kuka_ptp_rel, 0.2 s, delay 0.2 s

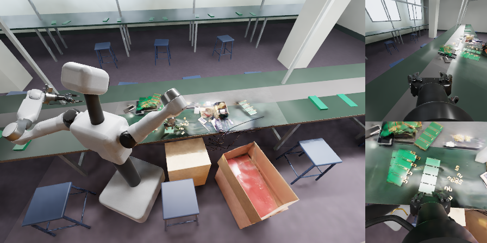R joints -86 -48 24 127 113 -22 -1, 354 -263 46, 21 17 -96, 57 -82 -2, 35. L joints 135 -38 -112 -94 -50 18 70, 298 568 188, 72 -40 -57, -49 -87 -1, 88. Camera -377 -656 1115, 61 23 -76, 35 -94 0

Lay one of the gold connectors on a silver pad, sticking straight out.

R: PTP_REL {A1 -1.02, A2 -4.65, A3 0.75, A4 -4.05, A5 -6.11, A6 0.54, A7 -9.19}
R: GRIP(24.6)
